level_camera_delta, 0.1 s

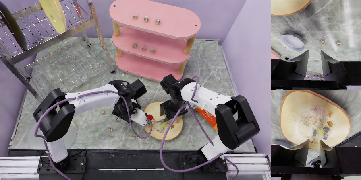R 152 893 384, -1 100 1, 40 1 -91, 32. L -49 874 401, 11 99 6, -51 11 -85, 38. Camera 947, 1 86 51, 100 -1 0

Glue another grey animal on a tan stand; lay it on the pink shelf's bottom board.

R500500500500500500501 L480531484494508514499
